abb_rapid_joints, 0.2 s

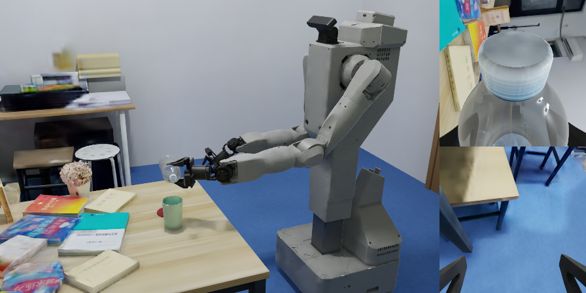R joints 7 -10 1 97 0 -41 -1, 585 -290 -46, 76 -10 -64, 2 -98 18, 89. L joints 38 -2 15 -55 74 41 -1, 898 188 196, 87 -49 -6, 1 -10 100, 64. Torso joints -380. Base. Camera 1296 1732 882, -34 -87 -34, -93 36 0
T_ROB_R: MoveAbsJ [6.7,-9.6,1.1,97.3,0.3,-41.1,-1.1], vmax, fine, tool0;
T_ROB_R: g_MoveTo 88.9;
T_ROB_L: MoveAbsJ [37.6,-2.3,14.8,-55.2,73.9,40.5,-0.7], vmax, fine, tool0;
T_ROB_L: g_MoveTo 63.6;
Set_torso [-380.0];
Set_base [0.0,0.0,0.0];

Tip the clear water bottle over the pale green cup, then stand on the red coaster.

T_ROB_L: MoveAbsJ [38.3,-0.8,12.1,-53.9,78.2,39.8,-0.9], vmax, fine, tool0;
T_ROB_L: g_MoveTo 44.9;
